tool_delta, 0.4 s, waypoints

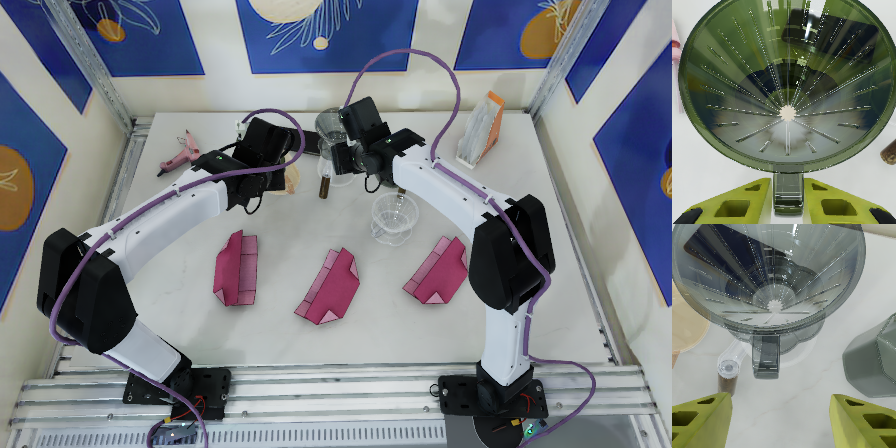R 32 675 582, -19 74 65, 96 0 28, 50. L -159 661 528, -8 72 69, 99 2 10, 13. Camera 851, -1 86 52, 100 1 0

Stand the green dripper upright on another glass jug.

R455498457476502524501 L515507556483500515487
